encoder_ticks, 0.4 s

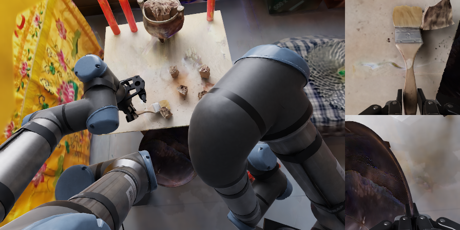R joints -26 -144 -152 57 106 66, 225 16 -99, -3 56 -83, 3 -83 -56, 6. L joints -58 -69 -151 -49 85 83, 296 307 50, 5 -6 -100, -78 -63 0, 25. Camera 65 -1 740, 35 21 -91, 30 -95 -10
1751,412,314,2699,3252,2797,6,1392,1260,329,1492,3019,2992,25

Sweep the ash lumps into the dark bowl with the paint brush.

1751,411,314,2699,3252,2797,0,1338,1470,254,1361,3021,2937,0
